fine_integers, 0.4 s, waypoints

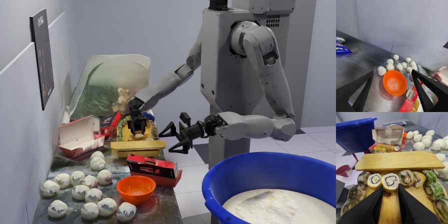R 462 -128 98, 15 89 -44, 97 -21 -10, 32. L 492 372 278, 98 6 -19, 11 -96 27, 89. Camera 972 1695 919, -32 -88 -34, -94 35 0
46217,-12799,9803,-17406,-13155,-9911,3247,49200,37157,27775,22849,3932,19021,8941

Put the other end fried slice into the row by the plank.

46439,-11874,8634,-17344,-13147,-9856,3065,49196,37136,27756,22854,3928,19017,8941
